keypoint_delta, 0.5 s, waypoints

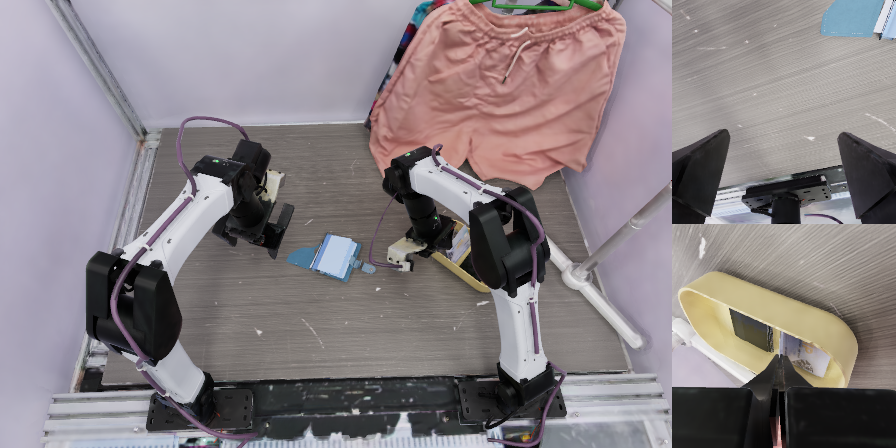R 236 838 417, 36 87 -33, -66 49 57, 0. L -183 776 392, 5 99 15, 95 0 -31, 88. Camera 904, -1 87 49, 100 1 0

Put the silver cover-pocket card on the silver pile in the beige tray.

R498498499499502505505498500 L500500500504500498496500501
